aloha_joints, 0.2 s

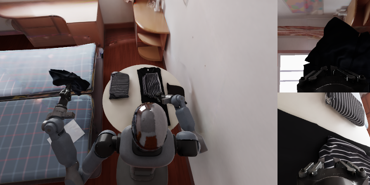R joints -52 62 15 103 -36 4 -58, 511 -94 43, 49 57 -66, 76 9 65, 21. L joints 96 -56 -104 -125 12 -19 42, 383 510 441, 100 -3 -3, -4 -2 -100, 10. Camera -128 34 1257, 48 1 -88, 2 -100 0
[1.669, -0.982, -1.811, -2.189, 0.207, -0.340, 0.731, 0.09, -0.911, 1.085, 0.264, 1.800, -0.636, 0.071, -1.014, 0.21]

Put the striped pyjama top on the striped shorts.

[1.669, -0.982, -1.811, -2.189, 0.207, -0.340, 0.731, 0.00, -0.882, 1.099, 0.251, 1.758, -0.644, 0.080, -1.008, 0.21]
